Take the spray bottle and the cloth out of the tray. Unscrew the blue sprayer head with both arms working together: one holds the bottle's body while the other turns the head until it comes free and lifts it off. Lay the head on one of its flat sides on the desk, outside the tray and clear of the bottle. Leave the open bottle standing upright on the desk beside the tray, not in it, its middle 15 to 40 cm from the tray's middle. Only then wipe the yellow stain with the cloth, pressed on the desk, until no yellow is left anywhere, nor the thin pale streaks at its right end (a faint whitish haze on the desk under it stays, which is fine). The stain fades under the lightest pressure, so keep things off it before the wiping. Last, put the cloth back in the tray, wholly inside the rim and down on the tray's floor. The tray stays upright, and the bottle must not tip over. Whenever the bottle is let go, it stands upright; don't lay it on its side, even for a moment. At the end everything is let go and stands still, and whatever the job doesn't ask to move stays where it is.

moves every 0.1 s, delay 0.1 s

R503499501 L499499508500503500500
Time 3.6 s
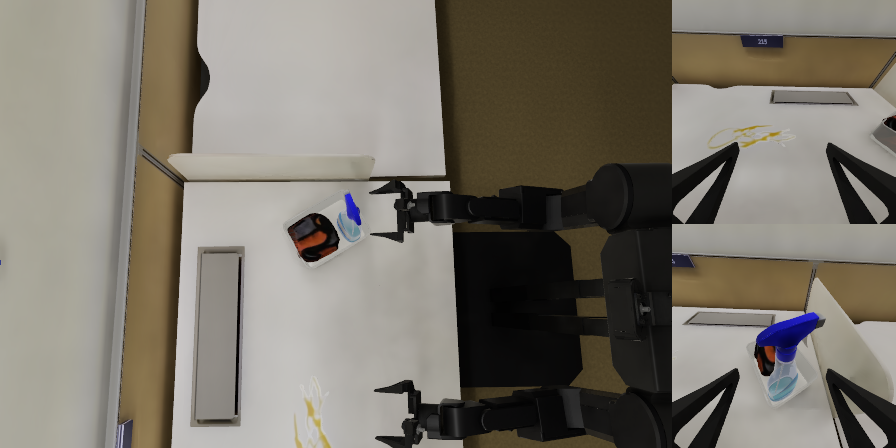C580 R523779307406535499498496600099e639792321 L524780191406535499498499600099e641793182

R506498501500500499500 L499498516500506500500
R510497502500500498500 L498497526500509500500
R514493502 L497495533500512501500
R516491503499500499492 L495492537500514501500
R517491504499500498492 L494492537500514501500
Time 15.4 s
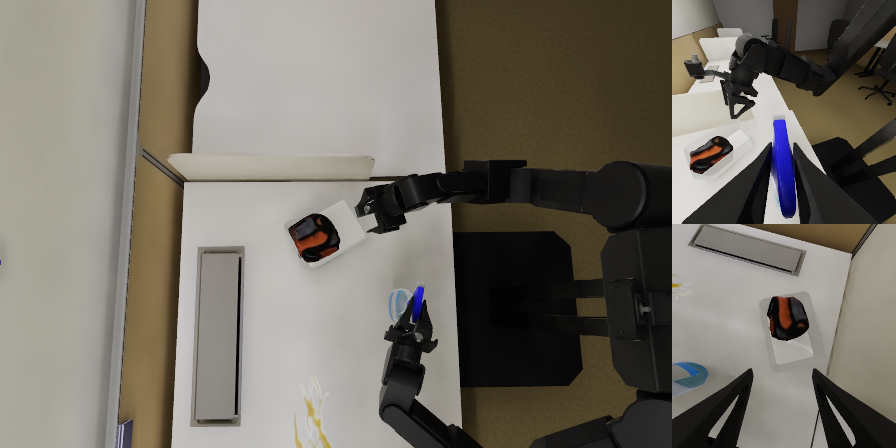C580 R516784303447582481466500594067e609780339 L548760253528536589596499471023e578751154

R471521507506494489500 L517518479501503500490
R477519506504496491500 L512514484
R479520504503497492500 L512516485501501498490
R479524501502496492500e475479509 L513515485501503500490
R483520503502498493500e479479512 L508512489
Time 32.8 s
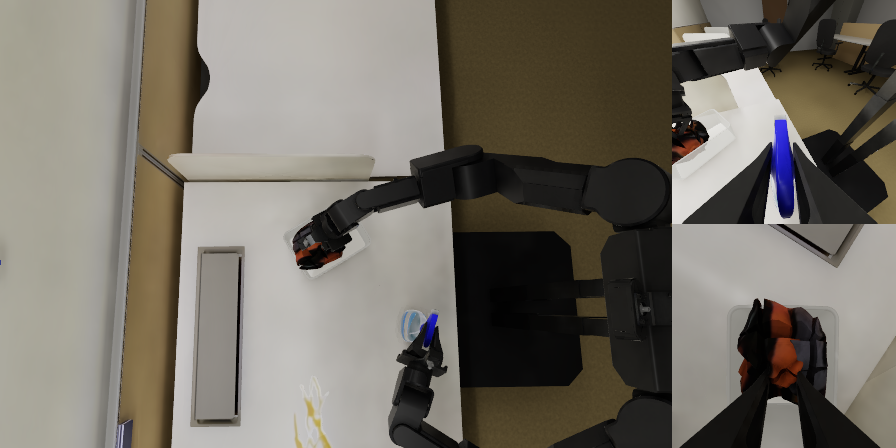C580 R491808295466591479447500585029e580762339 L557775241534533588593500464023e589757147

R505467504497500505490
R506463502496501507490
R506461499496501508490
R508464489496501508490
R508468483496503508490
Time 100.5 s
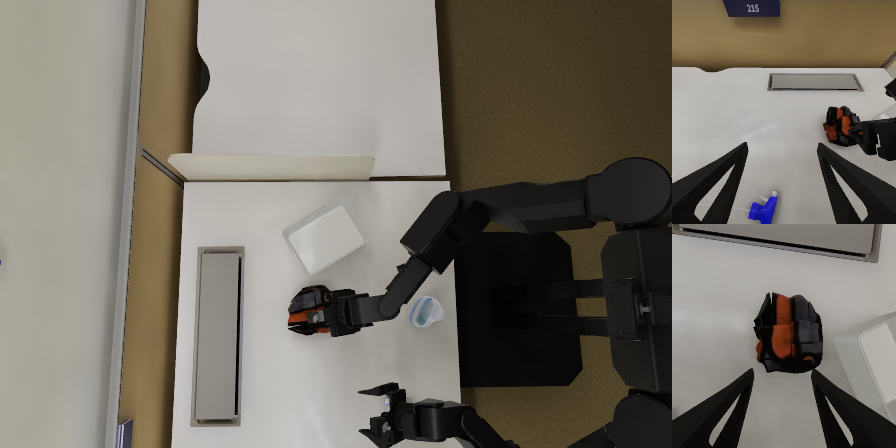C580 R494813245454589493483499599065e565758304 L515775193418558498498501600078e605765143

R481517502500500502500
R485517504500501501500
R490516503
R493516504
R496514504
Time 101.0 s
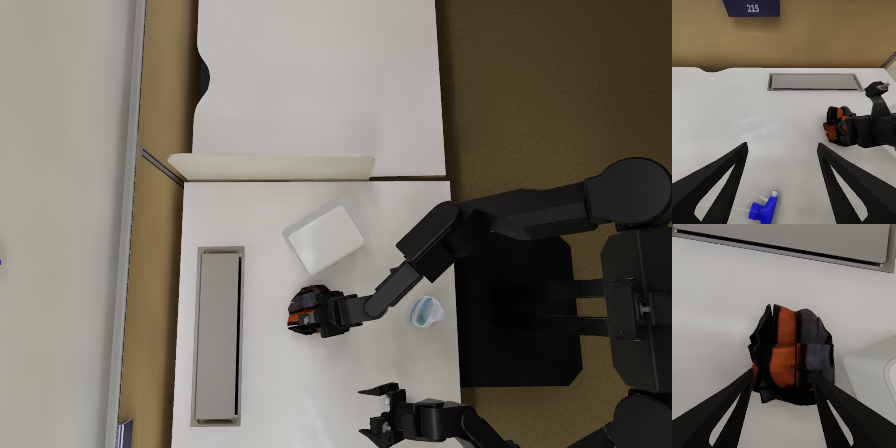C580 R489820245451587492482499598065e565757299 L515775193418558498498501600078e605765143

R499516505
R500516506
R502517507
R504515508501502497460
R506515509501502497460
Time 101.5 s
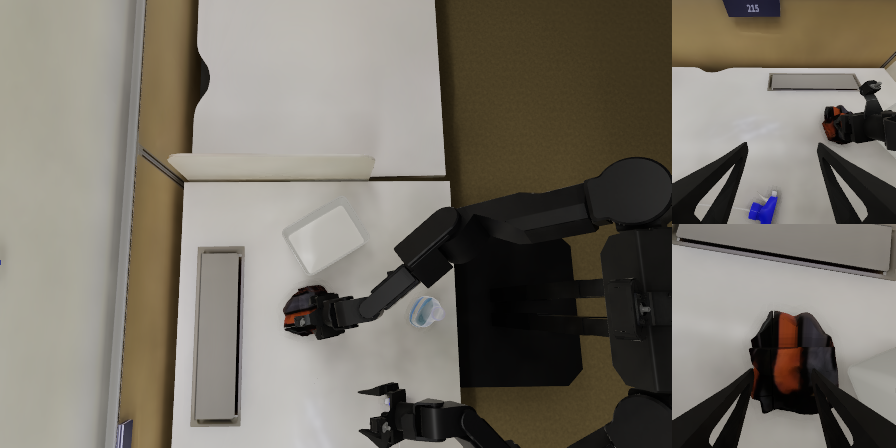C580 R486821244449586491482499598051e564756296 L515775193418558498498501600078e605765143

R507514508501501497460
R508516510501501496470
R508516511501502496471
R508515511501502496471
R508515509501502497471
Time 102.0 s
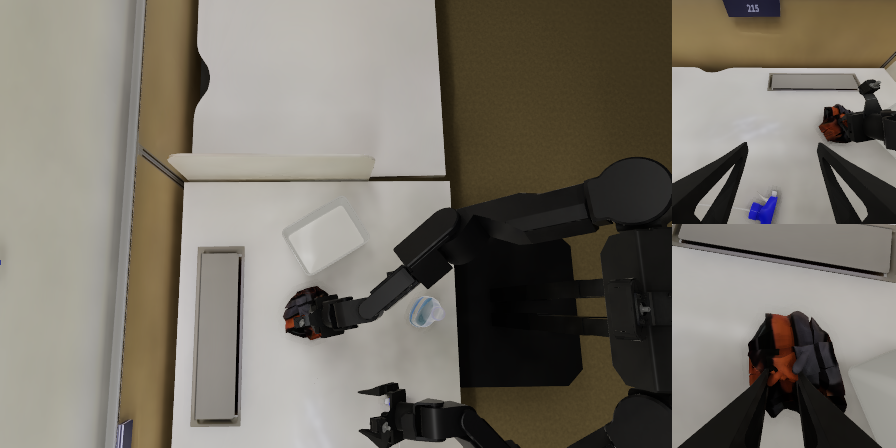C580 R486821243449586491481499598030e564756296 L515775193418558498498501600078e605765143

R508515509501502497490
R508515508501501497490
R508515509501501497490
R508515509501501497490
R508515509501501497490
R508515509501502497490
R507513509501502497490
R506510508501501497490
R504505508501501497490
R503500508501501497490
R501492507
R498484507
R496478508
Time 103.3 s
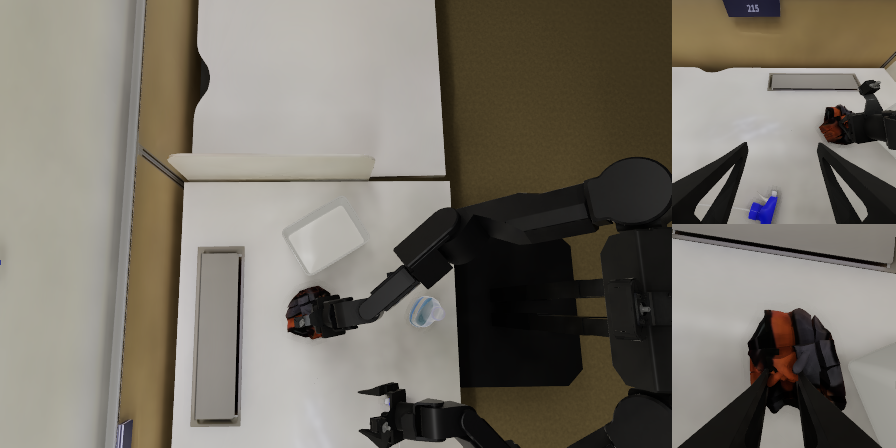C580 R488820243454589492483500599030e564756296 L515775193418558498498501600078e605765143

R494475507
R494475502499499504490
R493475498499498504490
R493479498499498504490e494491507
R491484501500499504490
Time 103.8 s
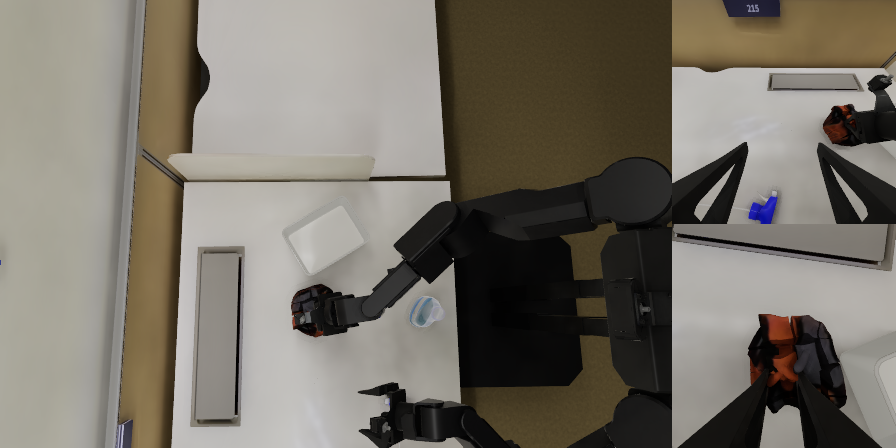C580 R489815244456589492484501599030e563755300 L515775193418558498498501600078e605765143

R492487504501499504490
R493489504500499503490
R493490503500499503490
R493490504500499503490
R494491502
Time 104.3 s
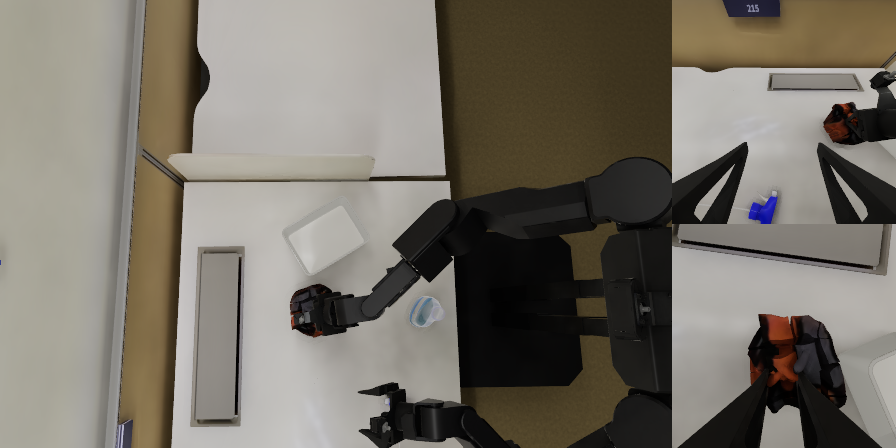C580 R488814245454589493484500599030e562754300 L515775193418558498498501600078e605765143

R496493500
R499497499
hold
hold
hold
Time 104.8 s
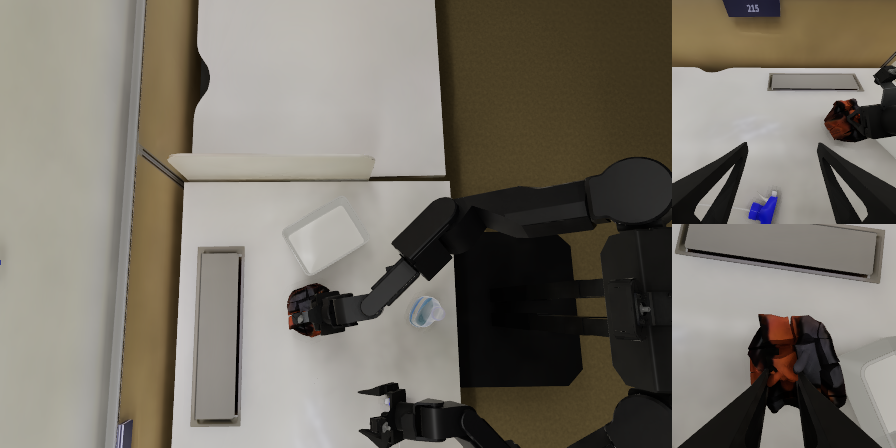C580 R487812245453588492483500599030e562753301 L515775193418558498498501600078e605765143

hold
hold
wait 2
R500495500
R500489500500501501490
R499480499
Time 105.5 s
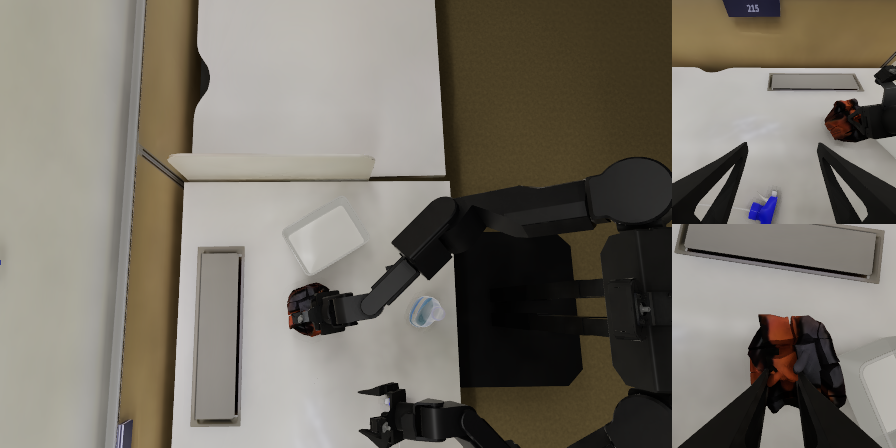C580 R487811246453588492484500599030e562753302 L515775193418558498498501600078e605765143

R499473498499501502490
R497467501499503503490
R498465504499505503490
R499468510499507503490
R500471514499509503490
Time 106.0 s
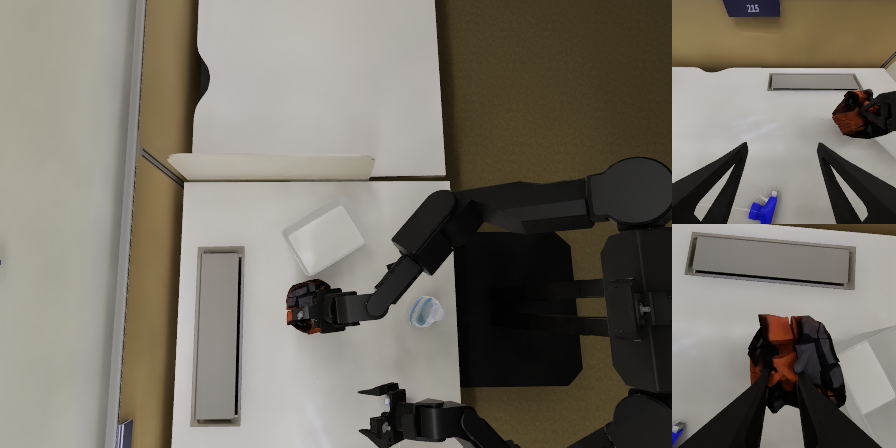C580 R487797249450586497492500600030e560751306 L515775193418558498498501600078e605765143

R501479522500513502490
R501484527500515502490
R502490529499515501490
R502494531499515500490
R502497532499515500490
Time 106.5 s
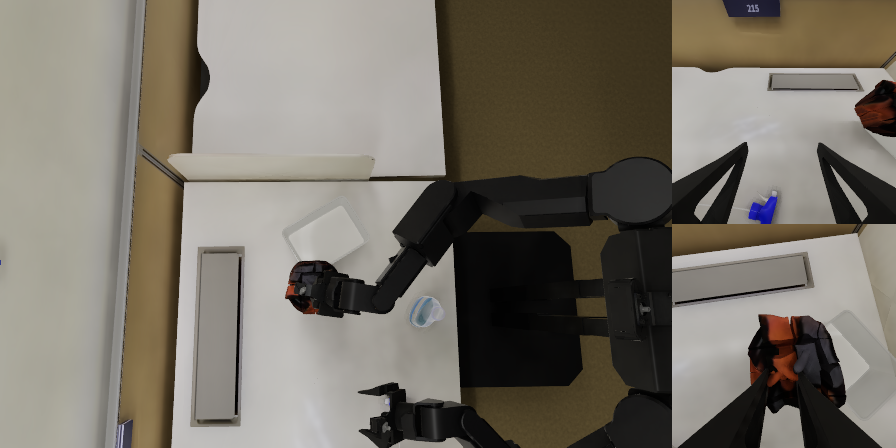C580 R488791263449585511519499598030e560749311 L515775193418558498498501600078e605765143

R502500532499516500490
R503501532499516499490
R503503533499516498490
R502503535499516499490
R502503537499517499490e504504508
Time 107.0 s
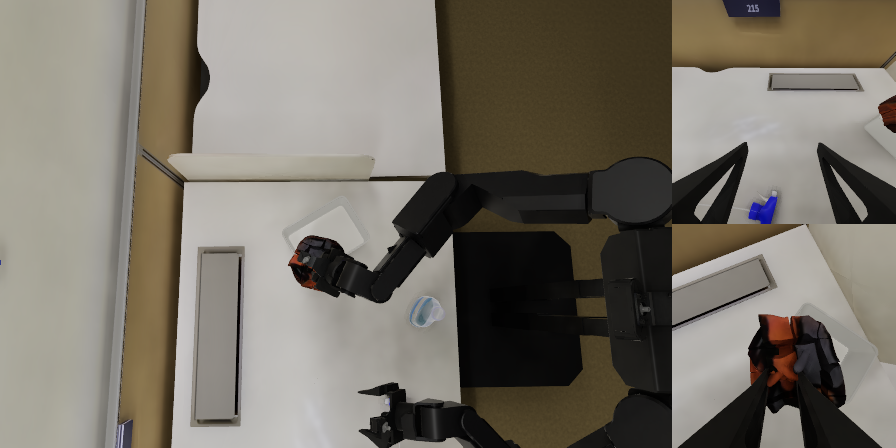C580 R490790280454585525547500588030e561749316 L515775193418558498498501600078e605765143

R502504537499517498490e504504507
R504509533499516497490
R504510527500512497490
R503510522500510497490
R503510520499511498490
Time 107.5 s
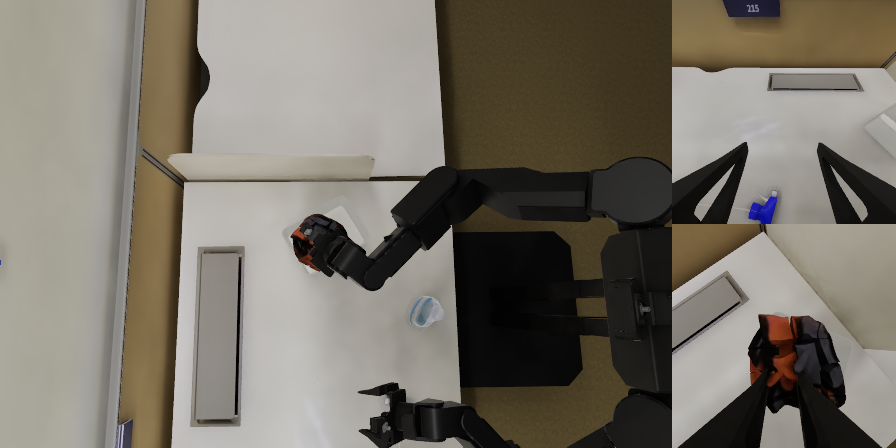C580 R490790291459586532562500578030e561749318 L515775193418558498498501600078e605765143

R503510519499510498490
R503509513500507498490
R503510512500507497490
R503511511499507497490
R503511510499507498490e504508495
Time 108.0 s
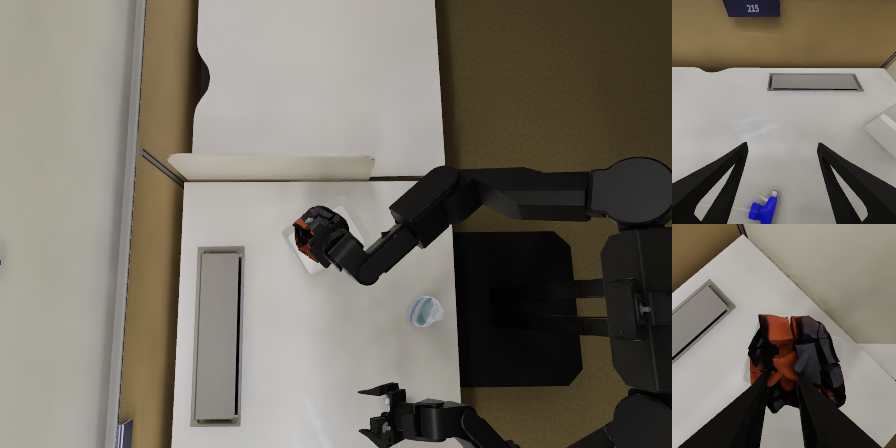C580 R490791297464586536570500571030e561749318 L515775193418558498498501600078e605765143

R504510506499506498490
R506516501498505496490
R506517496497504496490
R505514493497503497490
R506512493498501497490
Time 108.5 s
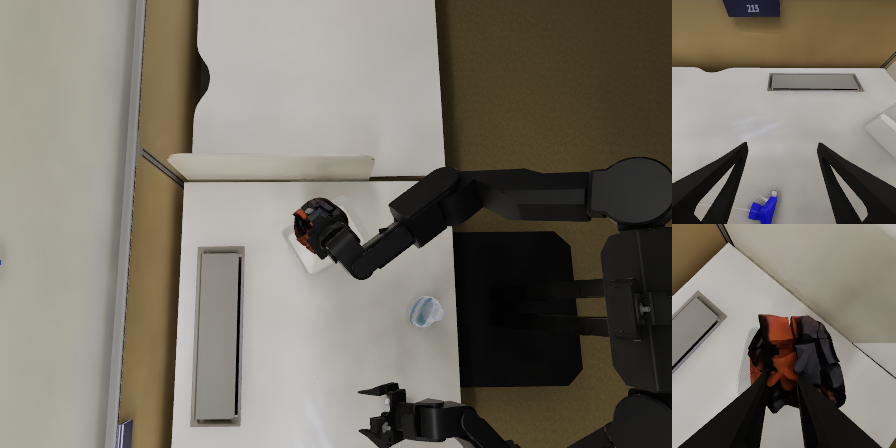C580 R490792301466586539575500566030e562750318 L515775193418558498498501600078e605765143

R506511493498501497490
R505510494498501497490
R505510494498501497490
R505510494498501497490
R504508495
R502504497
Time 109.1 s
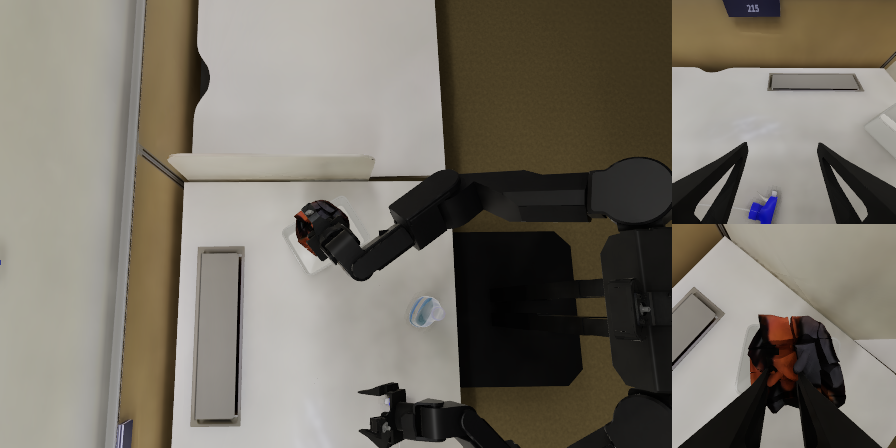C580 R491795299468587538575500566030e562751317 L515775193418558498498501600078e605765143

hold
hold
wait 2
R501502498
R501503497
R502509496
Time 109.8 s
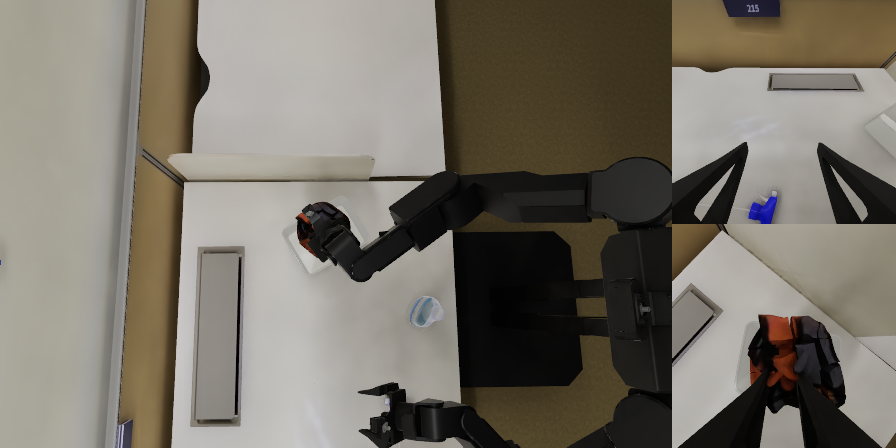C580 R491795299468587537576500565030e563753316 L515775193418558498498501600078e605765143

R503513496
R505518496
R504519497e512519488
R503519499e513520487
R504521498
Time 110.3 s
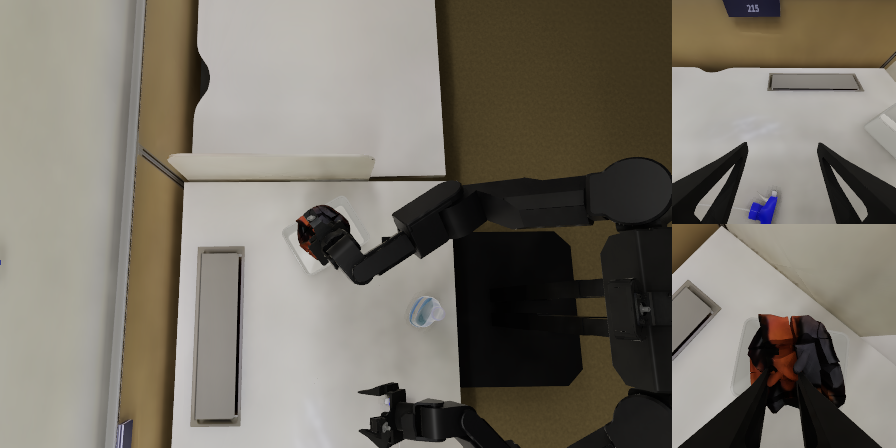C580 R492803297468587537576500565030e566758312 L515775193418558498498501600078e605765143

R503515501
R501510502
R500508501
R502510499
R502510499e507509493
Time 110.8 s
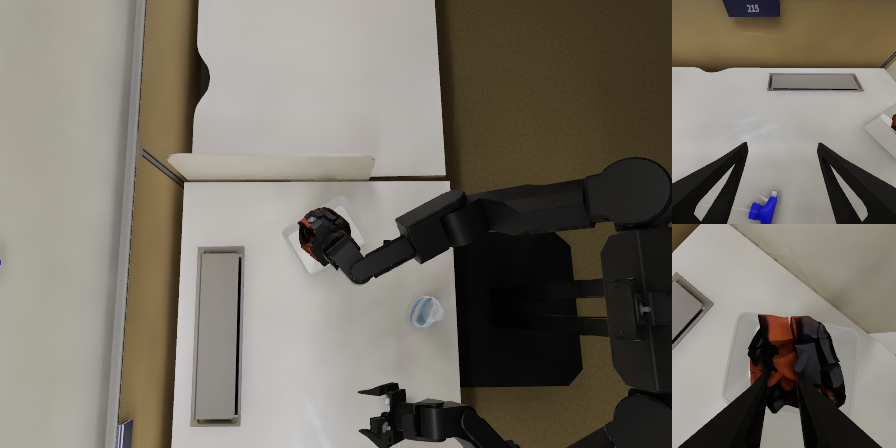C580 R492807297468587537576500565030e568762308 L515775193418558498498501600078e605765143

R502510500e507509492
R503511499
R502507500
R501503501
hold
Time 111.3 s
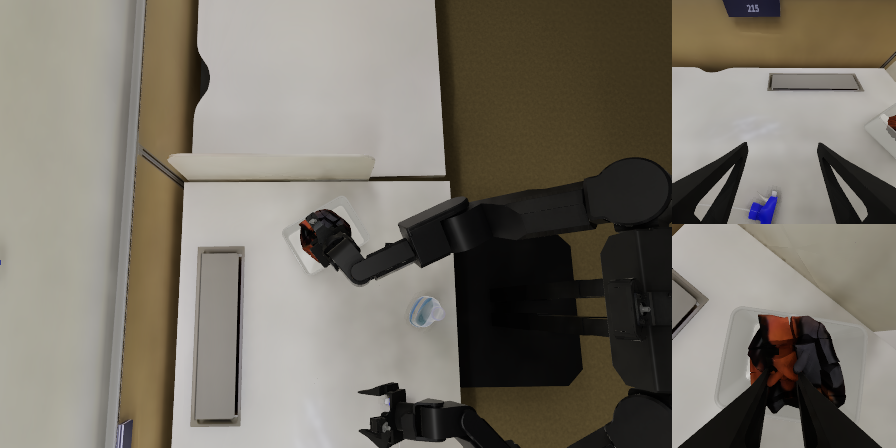C580 R492810297469587537576500565030e570764306 L515775193418558498498501600078e605765143

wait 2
R500504500
R500508499
R503516498
R504522497
R506523498
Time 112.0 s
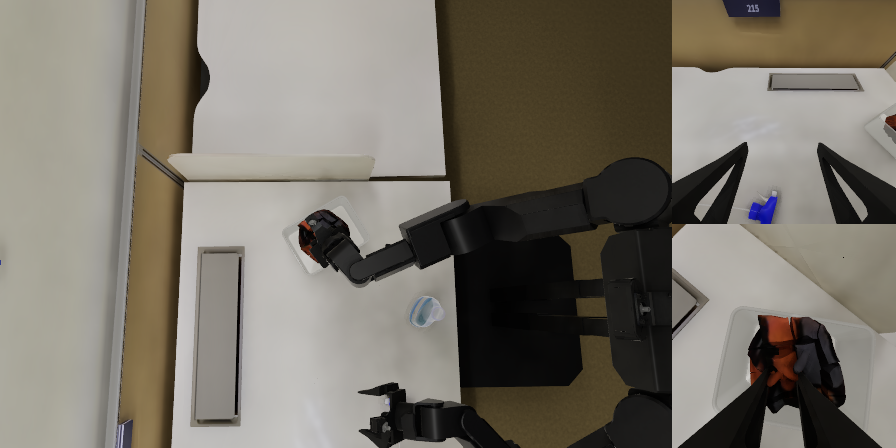C580 R492815297467587537576500565030e571765304 L515775193418558498498501600078e605765143

R505521499
R503516500
R503513500
R503509500
R505508502
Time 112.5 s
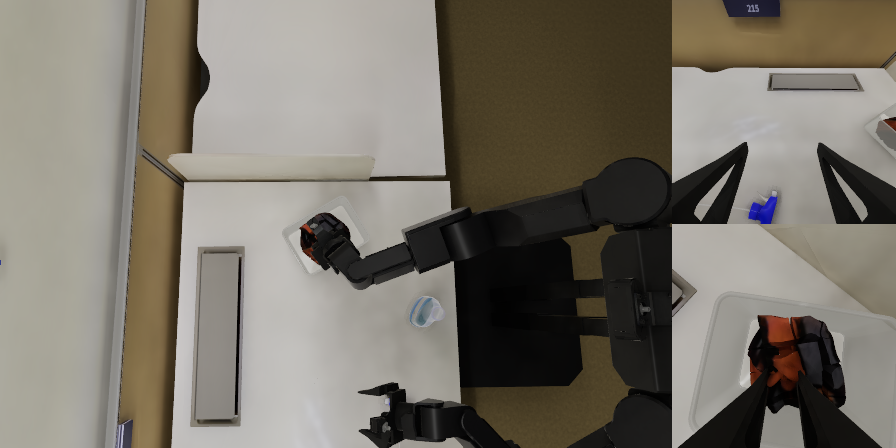C580 R492820296467587537576500565030e573767301 L515775193418558498498501600078e605765143

R508507504
R510506505
R511505506
R510505509
R506503511
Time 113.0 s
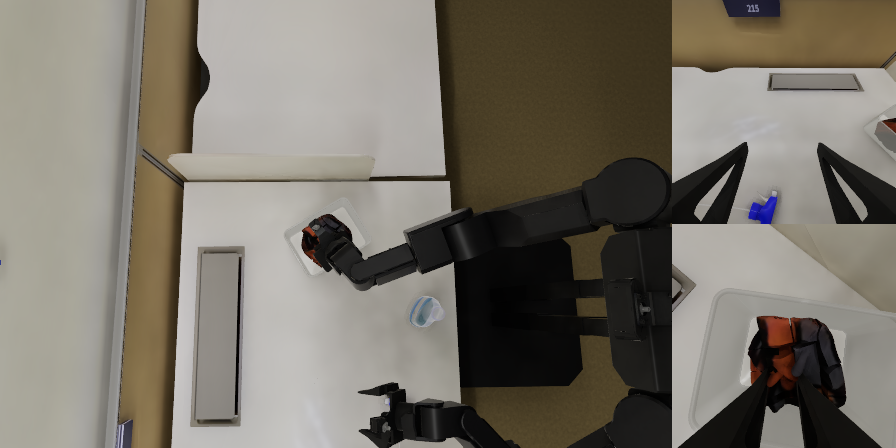C580 R494820295468588535575502566030e574768301 L515775193418558498498501600078e605765143

R505503511
R504503511
R504504511
R504504512503500500526
R504504511503500500526
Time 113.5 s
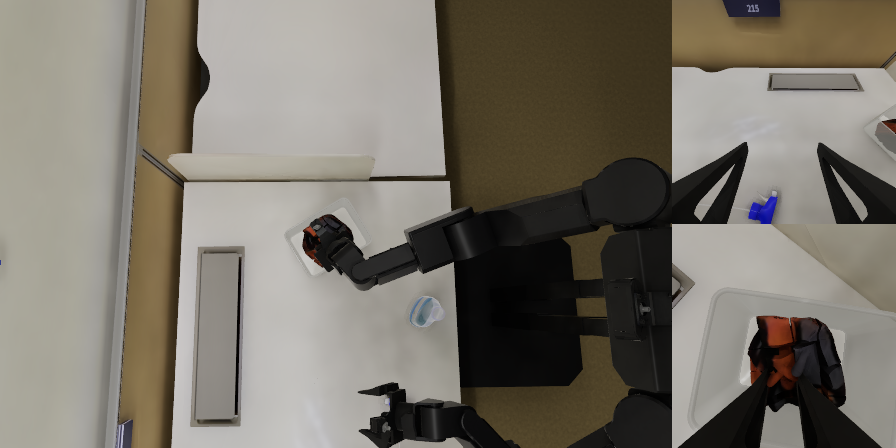C580 R494820295467588536575501566041e574768302 L515775193418558498498501600078e605765143

R504503510502500499523
R502501506501501499505
R500500504
hold
hold
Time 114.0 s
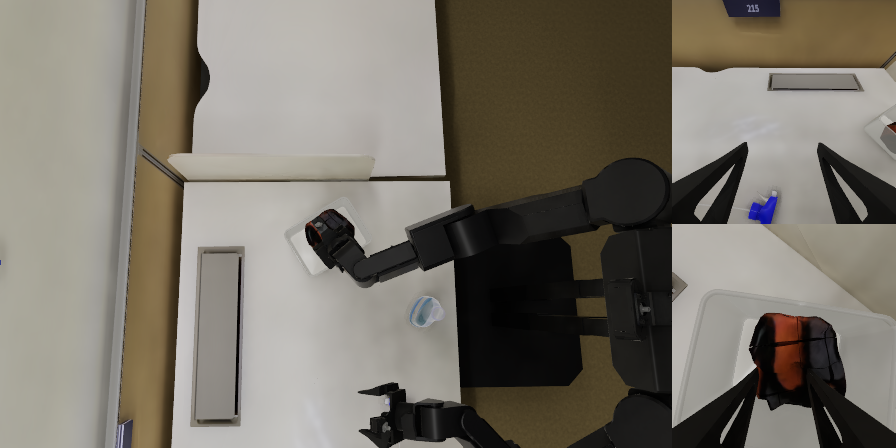C580 R495821297468587537576500565054e575769303 L515775193418558498498501600078e605765143

hold
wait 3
R500496500
R500492500
R498484501
R495477501
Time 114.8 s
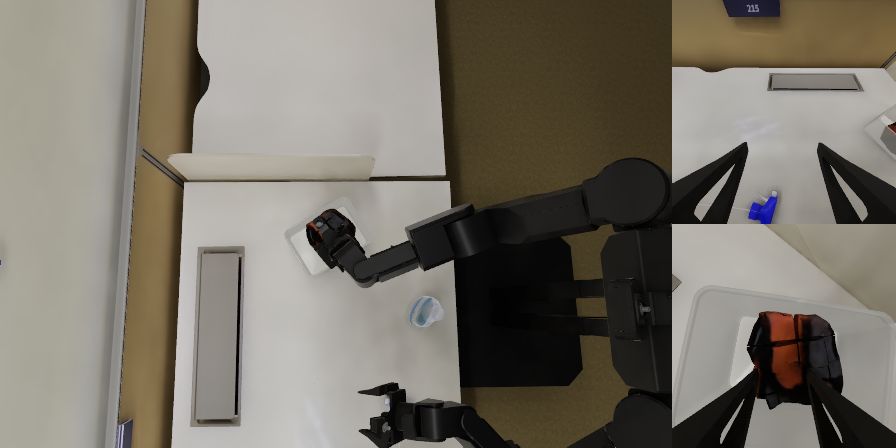C580 R498820298473589537577497564054e574768306 L515775193418558498498501600078e605765143

R493468499500497505500
R492461495500495506500
R491454492501492507500
R494453490502489507500
R494449488502486508507
